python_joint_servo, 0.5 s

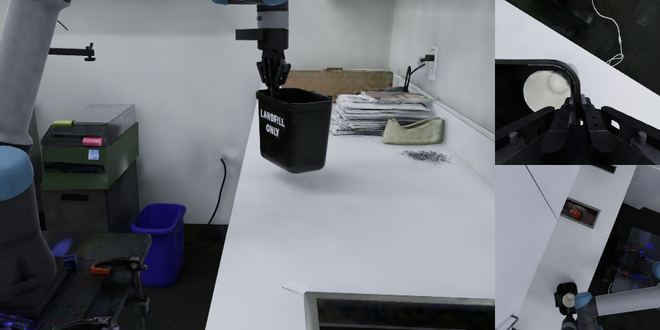R joints -149 -69 77 -97 -93 -177, 483 431 193, 2 -6 -100, -47 88 -6, 7. Camera 437 -780 409, -1 95 -31, 100 1 0
arm.servo_j([-2.598, -1.208, 1.341, -1.693, -1.631, -3.087])
arm.gripper.move(0.007)

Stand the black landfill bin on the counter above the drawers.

arm.servo_j([-2.405, -0.939, 0.936, -1.559, -1.628, -3.074])
arm.gripper.move(0.000)
